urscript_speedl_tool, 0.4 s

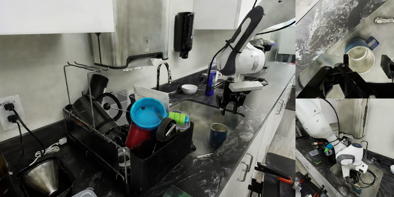R 405 395 799, 4 100 0, -99 4 -12, 57. Camera 465, 0 37 93, 100 1 0

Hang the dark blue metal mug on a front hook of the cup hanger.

speedl(in_tool([-0.036, -0.024, 0.053, -0.04, 0.01, 0.16]), a=5)
rq_move(113)
